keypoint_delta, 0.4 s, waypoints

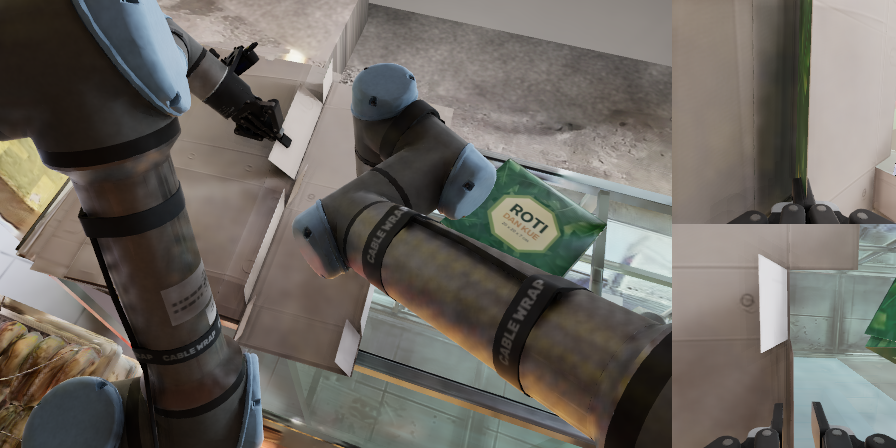R 78 726 423, 8 100 -2, 96 -9 -27, 23. L -103 767 650, 68 70 -19, 68 -71 -19, 2. Camera 811, 0 86 52, 100 0 0

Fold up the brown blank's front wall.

R504479475509497506464504513 L500500500497503501503496499
